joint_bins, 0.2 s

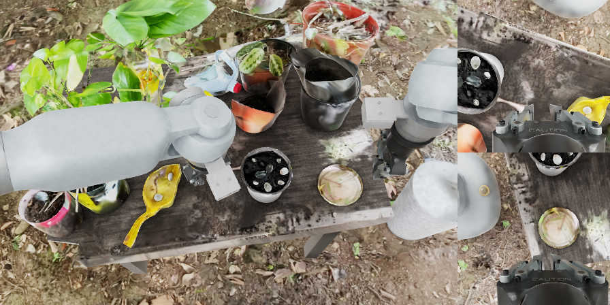R joints -95 -66 41 100 73 -18 -47, 448 -256 187, 0 0 -100, 99 -11 0, 14. L joints 128 60 -91 -104 -6 7 67, 462 94 140, 15 5 -99, -45 89 -2, 27. Camera 144 27 882, 46 3 -89, 0 -100 -3

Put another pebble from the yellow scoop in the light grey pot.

128 128 128 128 128 128 128 36 126 114 131 128 127 123 129 71
